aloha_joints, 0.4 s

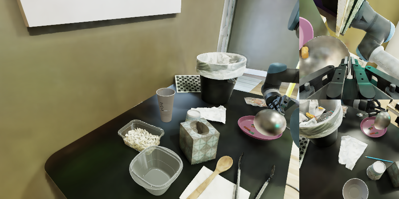R joints -247 -38 90 -50 -88 62, 257 -251 123, -36 93 3, -43 -19 88, 6. Camera 207 598 553, 63 -62 -47, -71 -70 -4
[-4.318, -0.666, 1.562, -0.871, -1.543, 1.074, 0.07]

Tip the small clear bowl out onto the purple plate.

[-4.323, -0.626, 1.530, -0.825, -1.548, 1.050, 0.00]
